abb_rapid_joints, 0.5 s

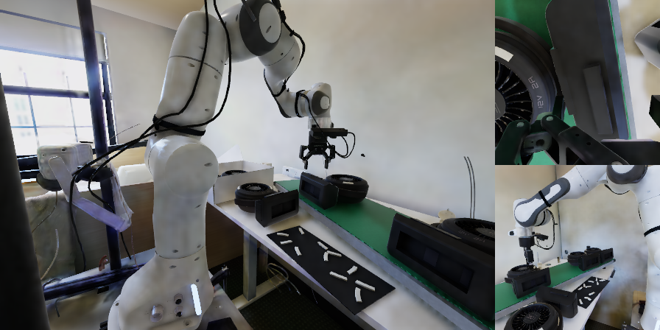R joints 4 15 11 -106 -4 122 -44, 607 157 198, 2 0 -100, -88 47 -2, 85. Camera -75 -438 381, 48 85 -20, 87 -49 1
MoveAbsJ [4.4,14.7,11.0,-105.7,-3.7,122.0,-44.2], vmax, fine, tool0;
g_MoveTo 85.0;

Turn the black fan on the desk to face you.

MoveAbsJ [9.4,-6.4,11.2,-131.4,1.8,125.5,3.0], vmax, fine, tool0;
g_MoveTo 85.2;
